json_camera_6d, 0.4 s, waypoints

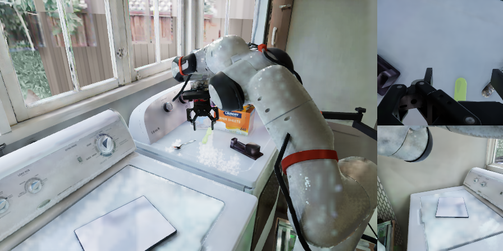R 69 19 1137, 8 98 16, -97 4 26, 77. Camera 606, 0 -90 -44
{"arm": {"position": [0.069, 0.019, 1.137], "rotation": [-0.247, 0.179, -0.952, -0.965, 0.039, 0.258], "gripper": 0.077}}

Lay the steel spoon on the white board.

{"arm": {"position": [-0.018, 0.022, 1.136], "rotation": [-0.664, 0.322, -0.675, -0.747, -0.278, 0.603], "gripper": 0.078}}
